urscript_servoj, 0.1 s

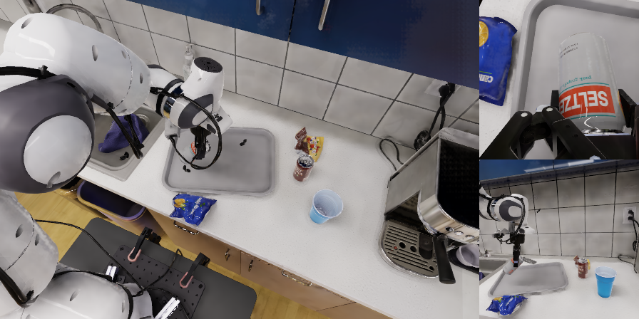R joints 7 13 -8 -131 16 136 45, 502 26 260, -11 16 -98, 87 50 -1, 59. Camera 86 -300 1003, 49 21 -84, 39 -92 0
servoj([0.1264, 0.2277, -0.1309, -2.2785, 0.2753, 2.3714, 0.7888])
rq_move(82)

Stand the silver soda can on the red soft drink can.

servoj([0.1370, 0.2046, -0.1777, -2.2779, 0.1376, 2.4281, 0.8583])
rq_move(200)
